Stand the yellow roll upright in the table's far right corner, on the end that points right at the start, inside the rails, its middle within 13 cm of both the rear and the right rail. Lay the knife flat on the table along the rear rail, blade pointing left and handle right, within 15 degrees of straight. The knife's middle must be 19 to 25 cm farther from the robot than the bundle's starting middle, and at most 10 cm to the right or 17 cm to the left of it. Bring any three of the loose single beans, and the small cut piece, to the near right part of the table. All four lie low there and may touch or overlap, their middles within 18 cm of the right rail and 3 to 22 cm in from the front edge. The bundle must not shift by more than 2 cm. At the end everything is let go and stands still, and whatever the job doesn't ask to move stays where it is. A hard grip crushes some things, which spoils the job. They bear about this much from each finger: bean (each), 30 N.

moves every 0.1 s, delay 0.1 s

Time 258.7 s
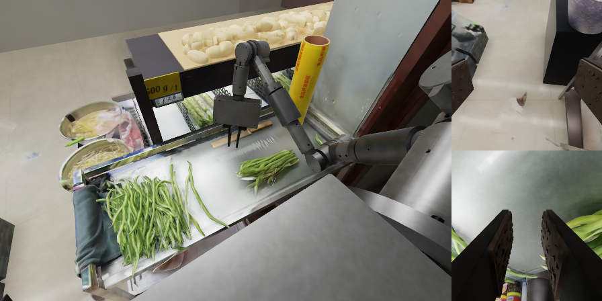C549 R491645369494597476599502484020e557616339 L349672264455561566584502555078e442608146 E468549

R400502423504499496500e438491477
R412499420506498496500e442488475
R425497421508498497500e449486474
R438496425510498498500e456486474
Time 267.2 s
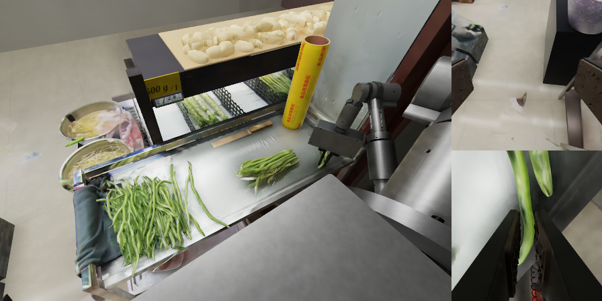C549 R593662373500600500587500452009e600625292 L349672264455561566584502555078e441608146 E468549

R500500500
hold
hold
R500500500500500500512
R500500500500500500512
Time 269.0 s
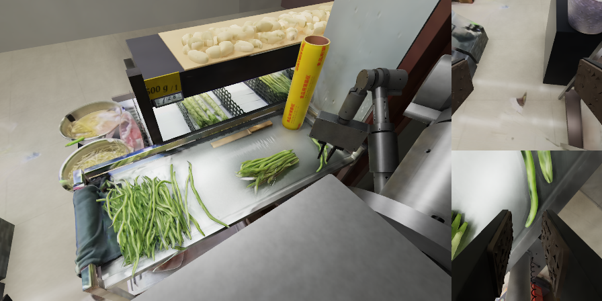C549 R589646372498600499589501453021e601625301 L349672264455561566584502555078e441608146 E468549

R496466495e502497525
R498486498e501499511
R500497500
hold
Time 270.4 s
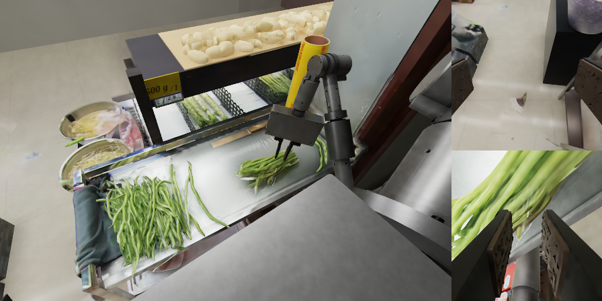C549 R537642361486598484597510477021e579627313 L349672264455561566584502555078e442608146 E468549

R393489449498480503500e446496505
R403486442500480501500e448493503
R416484438503480500500e451491501
R431484439505481499500e457490500
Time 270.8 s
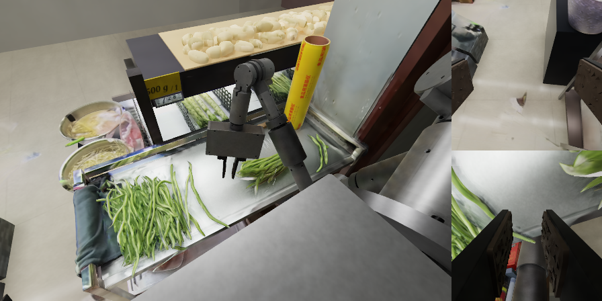C549 R492637334490598481599512509021e556625314 L349672264455561566584502555078e442608146 E468549

R446486444505484499500e463490499
R460489453506487499500e471491499
R474493465505490499500e479493499
R486496480503494499500e488495499
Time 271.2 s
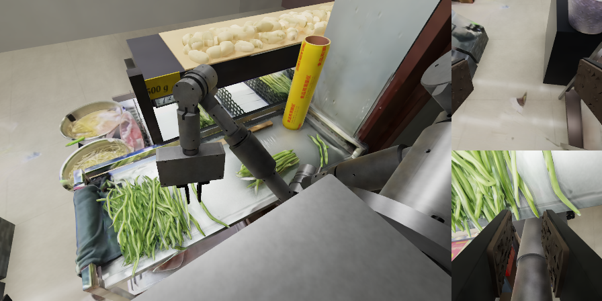C549 R478633317494599487596509526021e546622314 L349672264455561566584502555078e442608146 E468549

R495498493e495498499
R498499499
hold
hold
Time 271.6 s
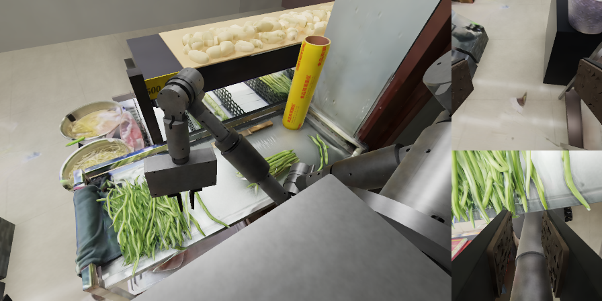C549 R477632315495599487596508528021e542621313 L349672264455561566584502555078e441608146 E468549

hold
R493505497501499500500e499500499
R476515489503497499500e492497500
R461528481506494498500e485494501
R455535477508492497500e482492501
R462535480508493497500e483492500
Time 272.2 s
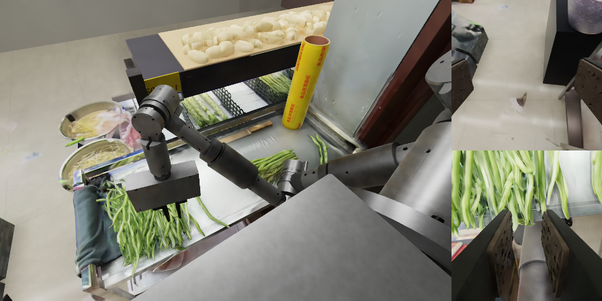C549 R463643309499600494594503535021e539619314 L349672264455561566584502555078e442608146 E468549

R476524487506496499500e489494500
R491510495503499500500e496498500
R498502499
hold
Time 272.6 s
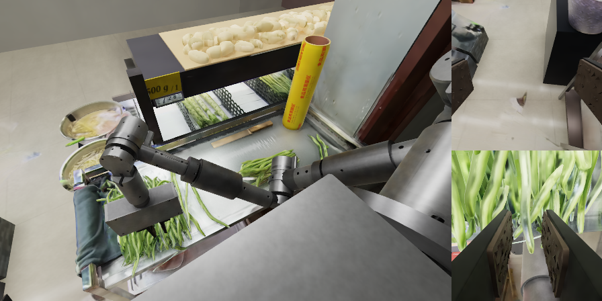C549 R457649306500600500592500538021e536618314 L349672264455561566584502555078e442608146 E468549

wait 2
R499508501e502501500
R498522503e507504499
R498525504e508505498
R500514502e504502499
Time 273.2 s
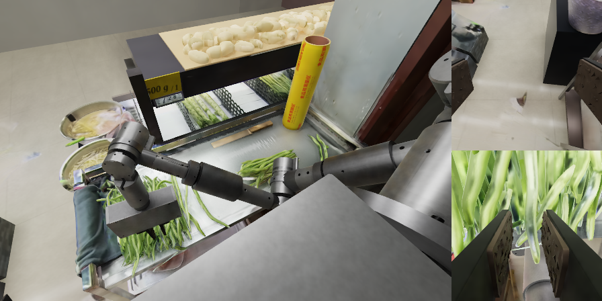C549 R456656306499600500593501538021e537618313 L349672264455561566584502555078e442608146 E468549

R501503500
hold
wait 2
R500500500500500499495
R500500500500500500495
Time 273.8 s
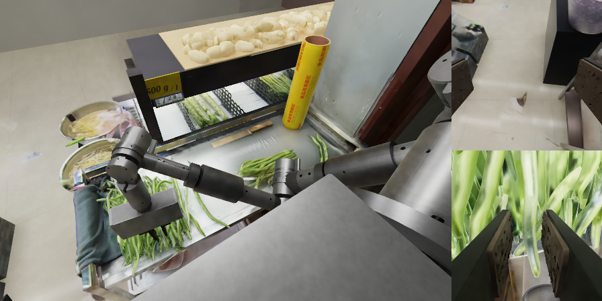C549 R456657306500600500593500538018e538619313 L349672264455561566584502555078e442608146 E468549

R499500500500500500494
R500500500500501500494
R500500500500500500495
R500500500500500500495
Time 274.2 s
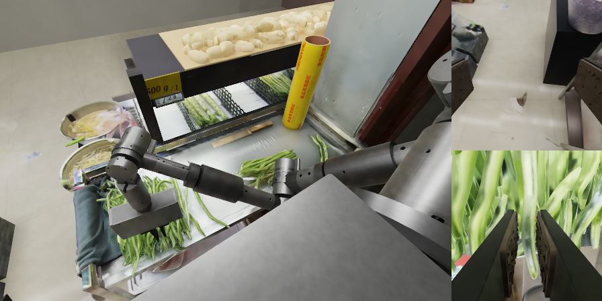C549 R456657306499600500593501538010e538619313 L349672264455561566584502555078e442608146 E468549

hold
hold
hold
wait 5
R499484501e492495502
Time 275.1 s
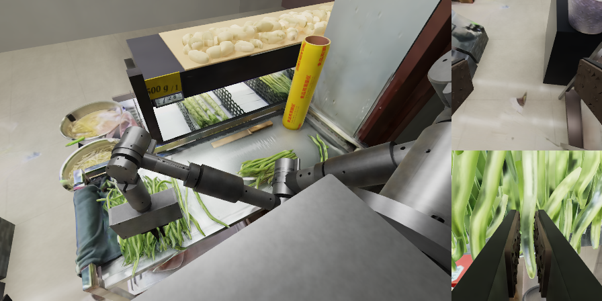C549 R456657306499600500593501538009e536618314 L349672264455561566584502555078e441608146 E468549

R497449501e477485507
R499425500e466477509
R500437498e472480506
R500471499e487490502
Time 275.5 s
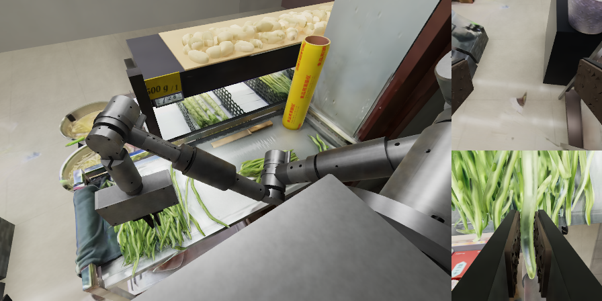C549 R456632307499600500593500537009e529613316 L349672264455561566584502555078e442608146 E468549

R500494499
hold
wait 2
R503501506e503501502
R511504520496502500500e511505508
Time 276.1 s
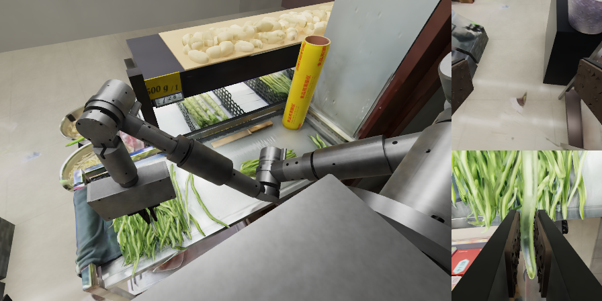C549 R457632308499600499593501537009e530613318 L349672264455561566584502555078e442608146 E468549

R522508540492506500500e522510514
R537512560489510500500e535515520
R554516573488512500500e547517523
R573518584489514501500e559518524
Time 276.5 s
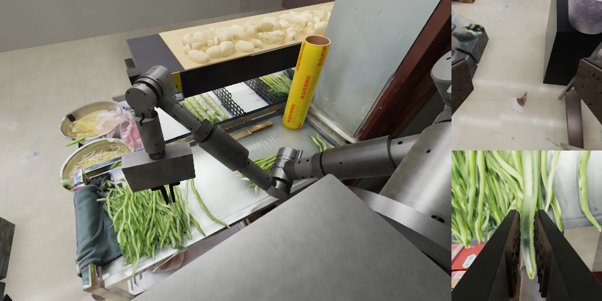C549 R471636329498599485596506526009e542617323 L349672264455561566584502555078e442608146 E468549

R592517588492516502500e570516523
R610513587495516502500e579512520
R623507580499516501500e584506516
R631498570504515499500e587499511
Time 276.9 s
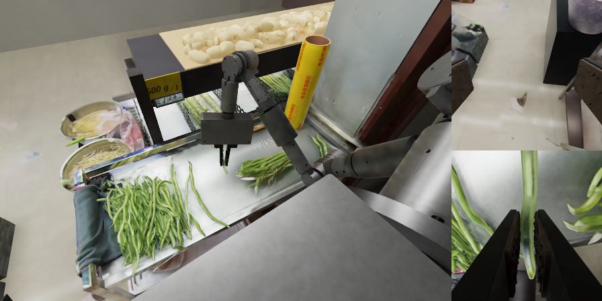C549 R514641366491597479599510503009e572621331 L349672264455561566584502555078e441608146 E468549

R631488556507512497500e585492506
R624479542509509496500e579486503
R609473530509507495500e569482500
R589472520508505494500e557481499
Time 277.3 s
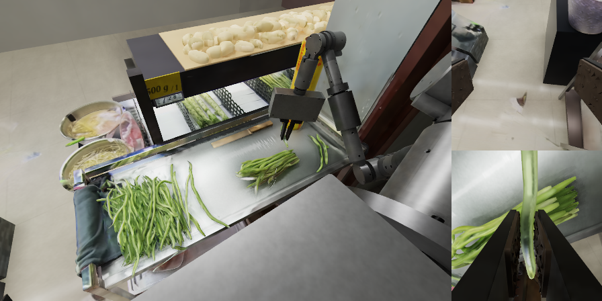C549 R569632386494600493599505489009e605617333 L349672264456561566584502555078e441608146 E468549

R565475512507502494500e542483498
R538484506504501496500e524489498
R514494502e509496499
R503499500
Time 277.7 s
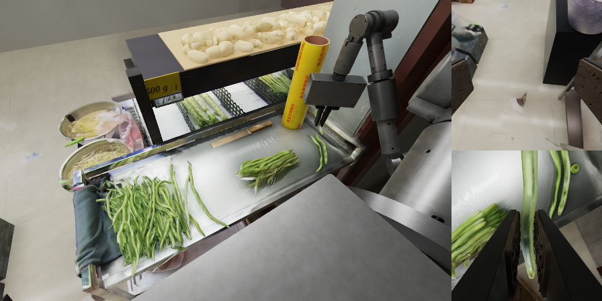C549 R583626389499600498599501488009e616613333 L349672264455561566584502555078e441608146 E468549

hold
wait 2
R499508502e501502495
R499528507e502506483
R502552510501500501500e503511470
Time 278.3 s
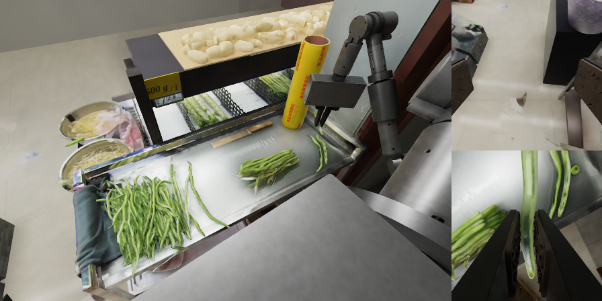C549 R583631390498600499599501489009e617614329 L349672264455561566584502555078e441608146 E468549

R505569508e504512460
R509574502500500499500e503510459
R510565497500500498500e502508464
R507543496e501504476
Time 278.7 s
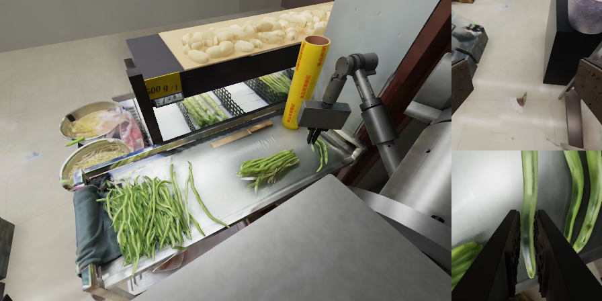C549 R586660393499600500599501489009e618618317 L349672264455561566584502555078e441608146 E468549

R503517497e501501490
R501503499
hold
hold
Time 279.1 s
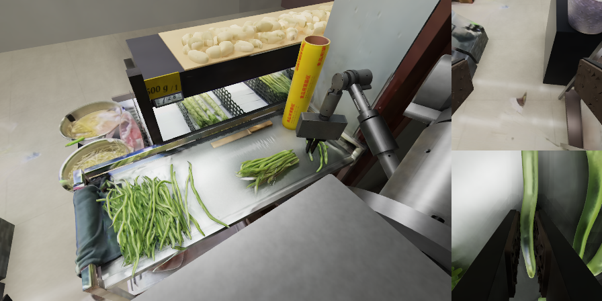C549 R586665391499600499599501489009e618619312 L349672264455561566584502555078e441608146 E468549

hold
R500500500501500499512
R500500500501500499512
R500500500500500500505
hold
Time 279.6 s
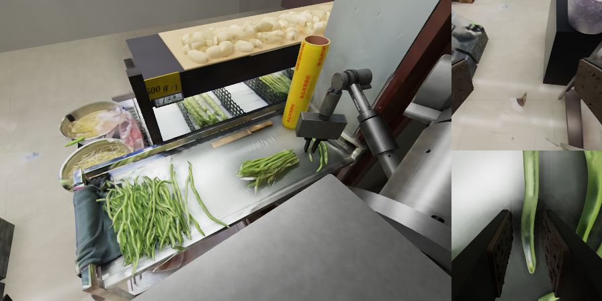C549 R586664392500600500599500489021e618618313 L349672264455561566584502555078e441608146 E468549

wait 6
R500492500e501499503
R501471499e503496512
R502449497e505493520
R503438495e505491525
